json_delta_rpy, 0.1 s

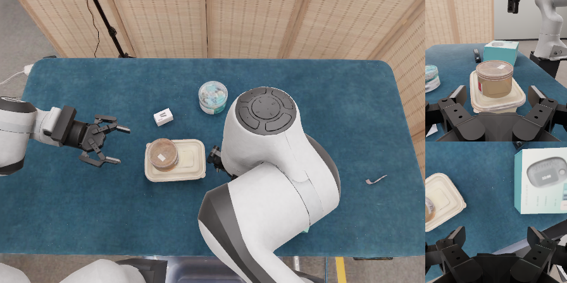R 290 -44 251, 0 1 -100, -41 -91 -1, 85. L 386 274 143, -11 -96 -24, -99 12 0, 85. Camera 143 3 845, 36 2 -93, 6 -100 0

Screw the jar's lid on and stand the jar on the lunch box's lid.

{"done": true}
